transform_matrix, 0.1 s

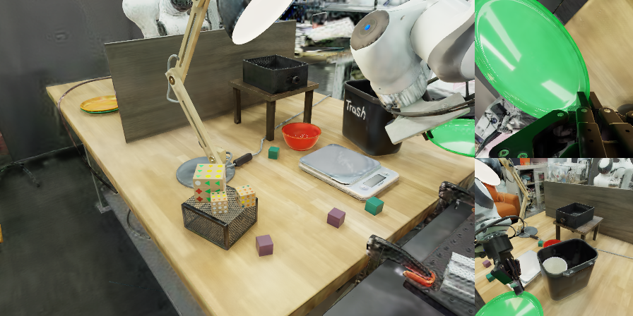R 293 -184 110, -14 -68 -71, 66 47 -58, 5. Camera 27 563 433, 70 -52 -49, -61 -79 -2
matrix: -0.735 0.663 -0.142 0.293 0.557 0.471 -0.685 -0.184 -0.387 -0.582 -0.715 0.110; gripper: 0.005

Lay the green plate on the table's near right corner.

matrix: -0.727 0.668 -0.157 0.271 0.578 0.473 -0.664 -0.215 -0.369 -0.574 -0.731 0.103; gripper: 0.000
